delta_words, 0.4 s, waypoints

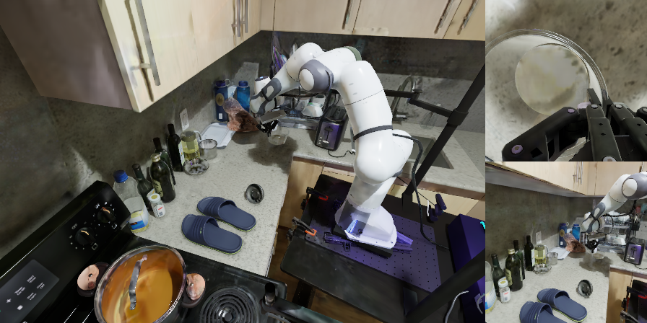R 155 723 1168, 18 98 5, -94 19 -29, 6. Camera 816, 0 62 78, 100 0 0

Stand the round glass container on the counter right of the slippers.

R left 49 up 1 near 129 tipaway 0 close 6
